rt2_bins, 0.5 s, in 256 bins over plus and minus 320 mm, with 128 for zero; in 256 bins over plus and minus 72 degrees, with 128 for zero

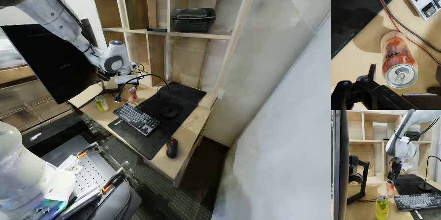R 613 248 128, 19 18 -97, -71 70 -1, 88. Camera 159 -420 554, 62 44 -65, 58 -81 0

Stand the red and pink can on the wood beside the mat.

0 130 129 120 128 128 128 1
